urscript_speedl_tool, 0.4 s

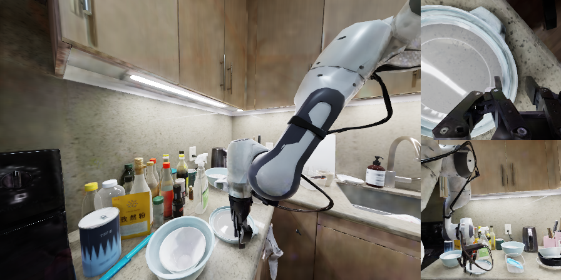R 99 372 380, 0 100 0, 13 0 -99, 38. Camera 391, 0 7 100, 100 0 0

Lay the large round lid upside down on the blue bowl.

speedl(in_tool([0.001, -0.001, 0.000, 0.00, 0.00, 0.00]), a=5)
rq_move(145)
